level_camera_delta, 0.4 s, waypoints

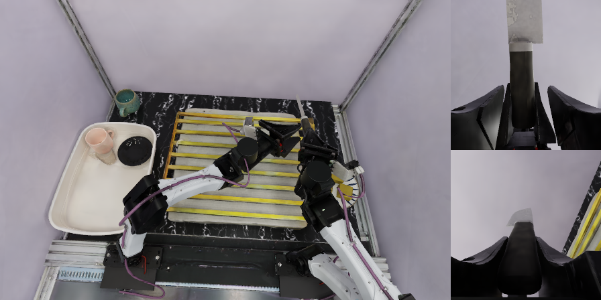R 274 626 406, 44 1 90, 22 97 -13, 33. L 229 634 421, 75 -9 65, -22 -97 12, 57. Camera 985, 2 87 49, 100 -2 0

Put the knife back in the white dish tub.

R500500500500500500467 L510502505500501500501
